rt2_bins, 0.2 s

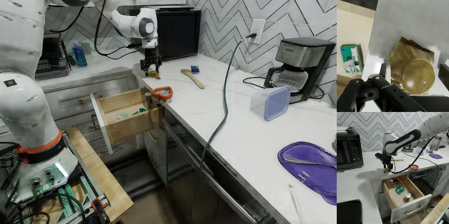R 626 195 16, 0 0 -100, 100 1 0, 76. Camera 37 -609 404, 55 62 -56, 74 -67 -1

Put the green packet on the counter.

0 128 128 128 128 128 128 36
